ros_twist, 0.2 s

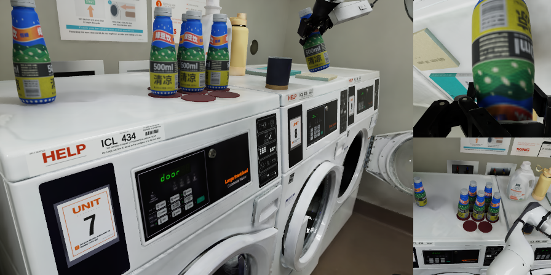R 607 -579 161, 44 -47 -76, 41 86 -29, 61. Camera 202 432 145, 61 -72 -33, -75 -66 5

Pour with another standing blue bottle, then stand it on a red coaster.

twist: {linear: {x: -0.044, y: 0.071, z: 0.008}, angular: {x: -0.25, y: 0.66, z: 0.02}}
gripper: {position: 0.021}
